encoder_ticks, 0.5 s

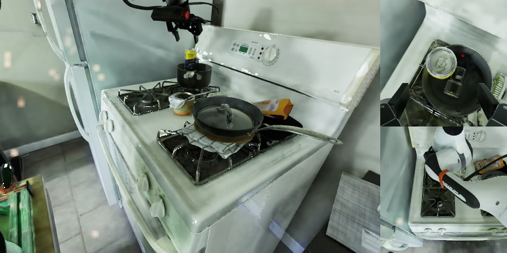R joints 14 29 12 -76 -9 134 4, 757 332 227, 46 20 -87, 41 -91 0, 89. Camera 231 -365 341, 53 66 -53, 79 -61 4
2212,2377,2190,1183,1943,3578,2093,89

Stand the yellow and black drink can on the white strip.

2226,2450,2182,1234,1927,3598,2103,88
